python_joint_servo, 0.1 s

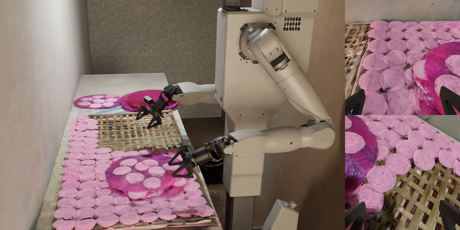R joints 15 -25 13 122 3 -44 19, 484 -145 162, 71 35 -61, 56 -80 20, 89. L joints -38 10 21 -125 16 23 10, 393 390 173, 92 3 -38, 4 -100 0, 89. Camera 547 1796 909, -10 -93 -34, -99 11 0
right.servo_j([0.254, -0.437, 0.222, 2.121, 0.047, -0.774, 0.329])
right.gripper.move(0.089)
left.servo_j([-0.665, 0.168, 0.363, -2.187, 0.279, 0.406, 0.170])
left.gripper.move(0.089)

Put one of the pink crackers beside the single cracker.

right.servo_j([0.164, -0.491, 0.296, 2.084, 0.058, -0.804, 0.415])
left.servo_j([-0.686, 0.185, 0.429, -2.170, 0.313, 0.385, 0.207])
